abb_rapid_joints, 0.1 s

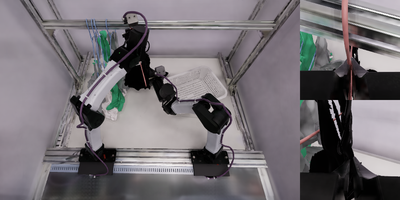R joints 46 107 54 68 22 -7, 416 21 254, 89 37 25, 38 -92 1, 7. L joints -39 107 124 -35 -51 -21, 461 100 421, 95 23 -21, 26 -96 10, 4. Camera -178 4 957, 50 2 -87, 2 -100 -1
T_ROB_R: MoveAbsJ [45.8,107.4,54.3,68.3,22.3,-7.0], vmax, fine, tool0;
T_ROB_R: g_MoveTo 6.8;
T_ROB_L: MoveAbsJ [-39.0,107.4,124.4,-35.3,-50.8,-21.0], vmax, fine, tool0;
T_ROB_L: g_MoveTo 3.8;

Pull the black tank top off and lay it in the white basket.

T_ROB_R: MoveAbsJ [46.2,113.4,59.9,67.0,20.0,-5.6], vmax, fine, tool0;
T_ROB_R: g_MoveTo 0.0;
T_ROB_L: MoveAbsJ [-39.2,107.6,125.2,-39.3,-52.7,-18.1], vmax, fine, tool0;
T_ROB_L: g_MoveTo 0.0;
